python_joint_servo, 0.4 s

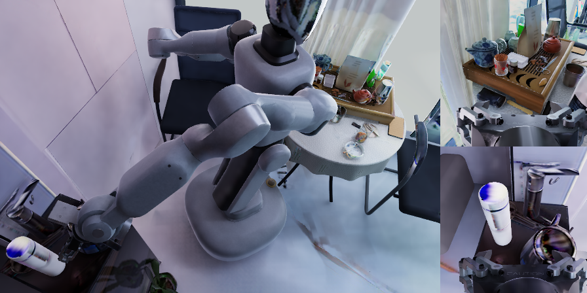R joints -1 -81 -154 60 -139 -16 35, -756 -166 313, -48 37 -80, 62 79 -1, 100. L joints 133 -52 -69 -137 -46 16 10, 306 310 179, 80 -25 -55, -28 -96 2, 101. Camera -483 -580 1111, 26 52 -81, 90 -44 0
right.servo_j([-0.009, -1.407, -2.690, 1.040, -2.430, -0.274, 0.615])
right.gripper.move(0.100)
left.servo_j([2.316, -0.910, -1.209, -2.391, -0.809, 0.274, 0.170])
left.gripper.move(0.101)

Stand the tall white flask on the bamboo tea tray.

right.servo_j([-0.024, -1.415, -2.752, 1.113, -2.657, -0.216, 0.325])
right.gripper.move(0.101)
